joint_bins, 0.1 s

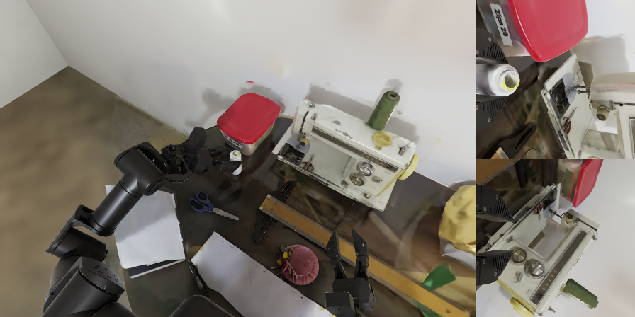R joints 26 -36 4 -150 3 30 6, 448 -150 179, 91 39 -17, 42 -75 52, 40. L joints -10 44 4 -116 34 56 -29, 554 252 105, 69 -49 -53, -58 -82 0, 41. Camera 123 -20 899, 46 28 -84, 50 -86 -1

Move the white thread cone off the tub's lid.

116 126 142 133 137 131 126 95 133 132 134 131 128 123 122 66
